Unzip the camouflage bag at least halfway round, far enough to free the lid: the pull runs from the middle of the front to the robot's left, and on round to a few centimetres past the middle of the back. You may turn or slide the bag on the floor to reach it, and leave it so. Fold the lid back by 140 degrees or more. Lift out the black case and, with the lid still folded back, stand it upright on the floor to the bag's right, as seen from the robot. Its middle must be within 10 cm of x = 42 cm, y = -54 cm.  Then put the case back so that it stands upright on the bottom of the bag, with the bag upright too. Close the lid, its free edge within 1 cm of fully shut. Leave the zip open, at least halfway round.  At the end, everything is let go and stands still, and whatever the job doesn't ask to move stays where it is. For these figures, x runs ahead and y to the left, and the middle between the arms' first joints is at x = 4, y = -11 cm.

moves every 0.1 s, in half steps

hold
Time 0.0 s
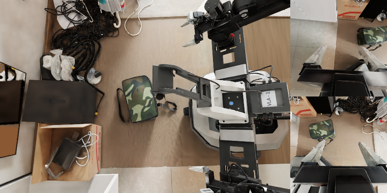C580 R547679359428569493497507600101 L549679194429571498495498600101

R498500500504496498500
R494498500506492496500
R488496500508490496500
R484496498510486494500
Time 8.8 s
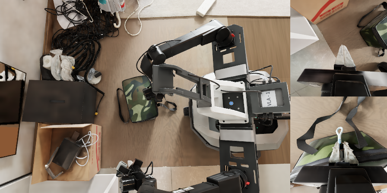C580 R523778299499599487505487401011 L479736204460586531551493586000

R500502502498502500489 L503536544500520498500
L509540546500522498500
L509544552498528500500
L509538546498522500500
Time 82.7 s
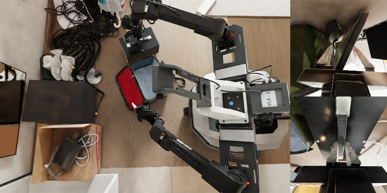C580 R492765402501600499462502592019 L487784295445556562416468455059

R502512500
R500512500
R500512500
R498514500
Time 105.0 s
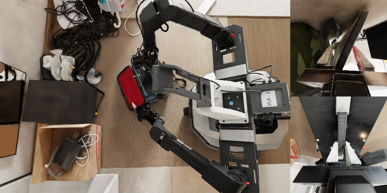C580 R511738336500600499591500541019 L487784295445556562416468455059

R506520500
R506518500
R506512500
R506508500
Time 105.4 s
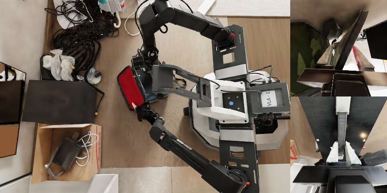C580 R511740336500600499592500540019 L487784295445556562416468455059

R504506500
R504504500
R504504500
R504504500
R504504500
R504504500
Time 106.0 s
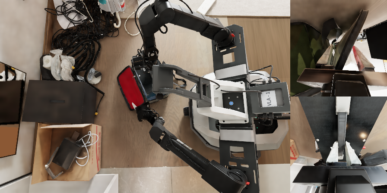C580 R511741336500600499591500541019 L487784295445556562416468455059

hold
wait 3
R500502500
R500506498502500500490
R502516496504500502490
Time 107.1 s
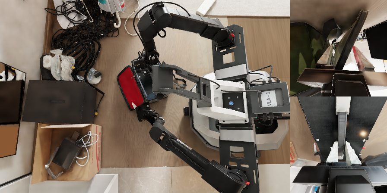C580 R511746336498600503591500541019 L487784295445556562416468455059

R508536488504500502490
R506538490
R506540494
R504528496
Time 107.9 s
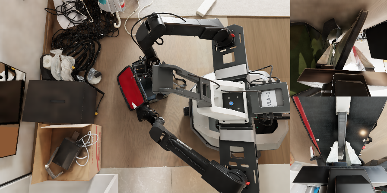C580 R512756334498600504591500541019 L487784295445556562416468455059

R500514502
R500516502
R500518502
R500514502
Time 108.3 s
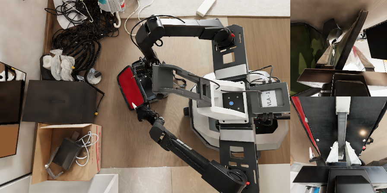C580 R512759334498600504591500541019 L487784295445556562416468455059

R500512502
R500510502
R500506502
R500504502
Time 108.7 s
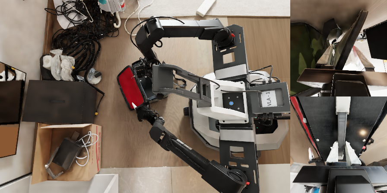C580 R512760334498600504591500541019 L487784295445556562416468455059

hold
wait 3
R498504502
R498510502
R500514502
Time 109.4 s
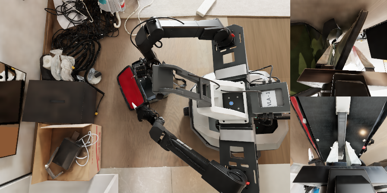C580 R512761334498600504591500541019 L487784295445556562416468455059

R502518502
R502516502
R502516500
R502514500
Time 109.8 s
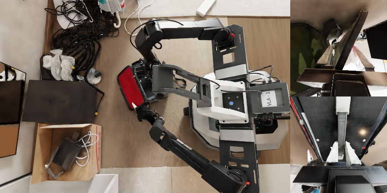C580 R512764334498600505591500541019 L487784295445556562416468455059

R502514500
R502514500
R502516500
R502516500
R502516500
R502516500
R502516500
R500514500
R500514500
R500514500
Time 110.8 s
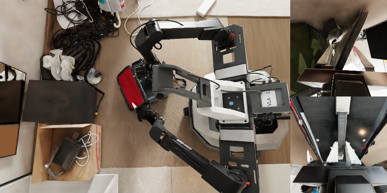C580 R512764334498600505591500541019 L487784295445556562416468455059

R500514500
R500514500
R500514500
R500514500
R500514500
R500514500
R500514500500500500531
R500514500500500500531
R504514502500500500525
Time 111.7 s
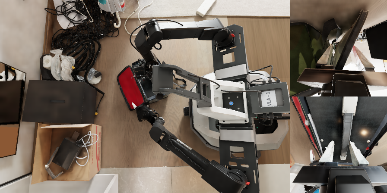C580 R509764333494600504591504540046 L487784295445556562416468455060

R520512506502500494506
R524510505502500492500
R522508504502500492500
R516504504
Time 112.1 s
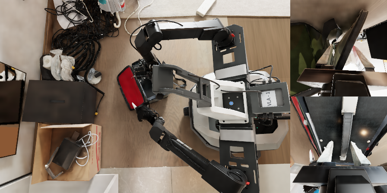C580 R510765333496600504591503541049 L487784295445556562416468455060

R512502502
R506500502
hold
hold
hold
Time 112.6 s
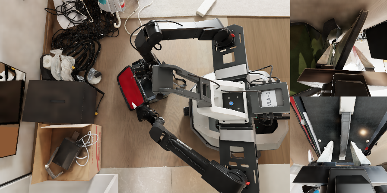C580 R511765333497600504591502541049 L487784295445556562416468455060

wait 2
R500470500 L498494498498504508500
R500440500 L494490496496510518500
R494418500 L492488494496514522500
R484436494498500506500 L494492494498508514500
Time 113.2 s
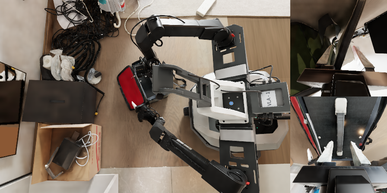C580 R512757335498600505592500540049 L486782296444551565418458462060

R482436500498498506500 L492494490496508514500
R484428510 L490490488494512522500
R490432512 L490490488496510522500
R471448531496502506500 L488490488494510522500
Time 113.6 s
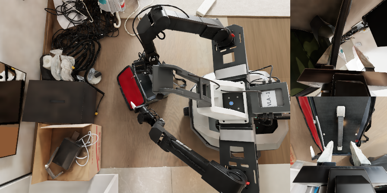C580 R511747336498600504591500541049 L484780295442545568422446469060

R465466553 L490490490493512524500
R469480565 L490490490494510522500
R468488575502504502500 L488488490496510520500
R468494577 L488488490494510522500
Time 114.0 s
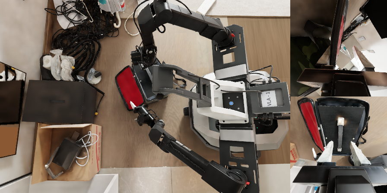C580 R507744345499600501591501542049 L483777294442539572429433478060

R462496587500504500500 L486486490495510524500
R473498563 L490490492496504514500
R473498565 L492492490496504514500
R473498569 L490486492494508522500
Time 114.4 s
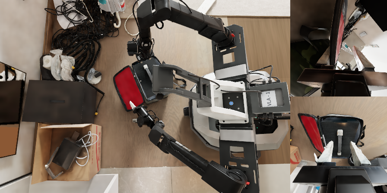C580 R503744356499600500591501541049 L482775293441534574436424484060

R466498581 L488484492495510524500
R475500563 L490490492496504514500
R477500562502502500500 L492490492494504516500
R477502566498500498500 L492486494492508522500
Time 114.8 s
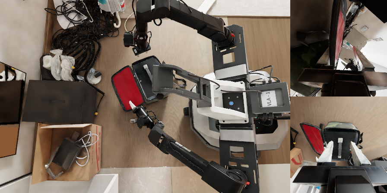C580 R498743365499600500591501541049 L481773293441530575444417490060

R470502585 L490484494495508524500
R479502562 L492490492496504514500
R481504562502504500500 L492488492496504516500
R479504566 L492486494494508520500
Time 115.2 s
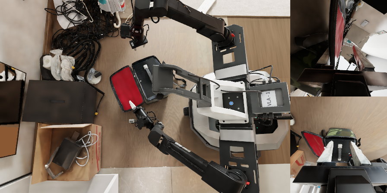C580 R493743377499600498591502541049 L480771292442525578456410496060

R472504585500502500500 L490484494493508524500
R483504562 L492490494494504516500
R495504534 L492484494494506520500
R502502510 L492478494491510530500
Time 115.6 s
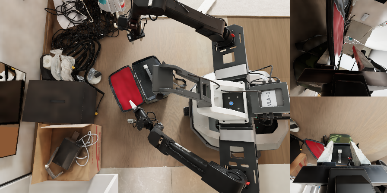C580 R490743387498600499592502539049 L480769292444521580470405503060

L488472494489512536500
L488470494489510538500
L488468494489510538500
L490470494487510538500
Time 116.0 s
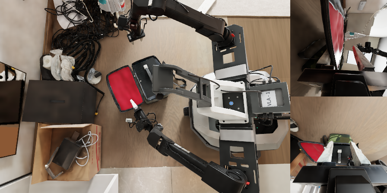C580 R490743387499600499592502540049 L480765292446514583496401514060

L490470496487510536500
L490468496487510536500
L492468496487510538500
L494468496489508538500
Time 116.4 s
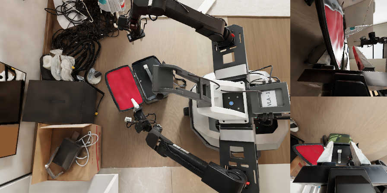C580 R490743387499600499592502540049 L479760292450509586523405523060

L496470498489508536500
L496472500487510536500
L496470500487510538500
L496470500487508538500
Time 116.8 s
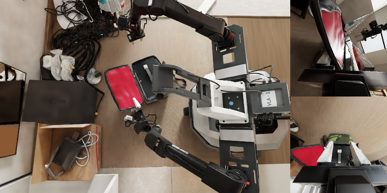C580 R490743387499600499592502540049 L480756292455505589548417529060

L500470500487508536500
L502470500487508536500
L504470502489508538500
L504470504489508538500
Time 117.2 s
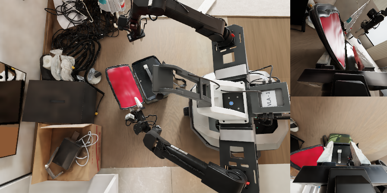C580 R490743387499600499592502540049 L481751292459503591569436533060

L506474504489508536500
L506472504489508536500
L508472506489508538500
L510472506489508538500
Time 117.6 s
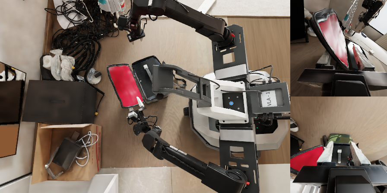C580 R490743387499600499592502540049 L483748292463502593585460534060

L512474506489508536500
L514472510491508536500
L514472512491508538500
L516472512491508538500
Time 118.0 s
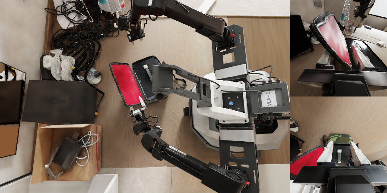C580 R490743387499600499592502540049 L485744293467501594593483533060

L518474512493510536500
L520474514493510536500
L520476514493508538500
L522476514495510538500
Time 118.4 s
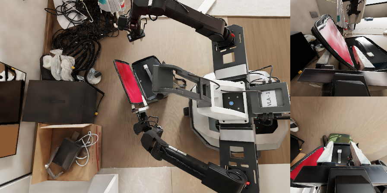C580 R490743387499600499592502540049 L489740295473499596595514526060

L524478513495510538500
L524480513495508538500
L526482515497508536500
L528482515497510536500
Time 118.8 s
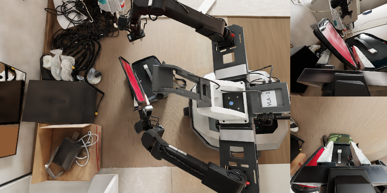C580 R490743387499600499592502540049 L494738297480497598589541520060

L528484515499510538500
L528484515499510538500
L530488515499508538500
L534490517501510538500
